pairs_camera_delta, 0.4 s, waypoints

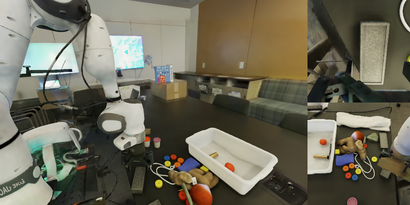R -72 322 595, 5 95 30, 100 -3 -6, 77. Camera 553, -5 -95 -30

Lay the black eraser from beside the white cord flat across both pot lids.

position x=+1 y=+47 z=+13 rotation rx=-0.1 ry=-0.1 rz=+0.0 grip=-1
